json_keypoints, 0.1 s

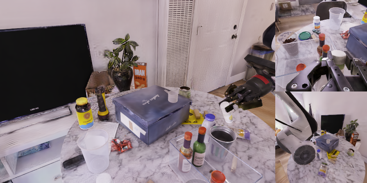R 424 12 248, 46 76 -47, 86 -52 0, 30. Camera 267 592 577, 65 -61 -45, -70 -71 -3
{"arm": {"points": [368.7, -78.4, 304.1, 402.3, 25.1, 247.8, 444.9, -0.6, 247.8]}}

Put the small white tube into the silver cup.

{"arm": {"points": [369.3, -78.3, 301.1, 415.2, 17.6, 244.5, 432.7, 7.1, 244.5]}}
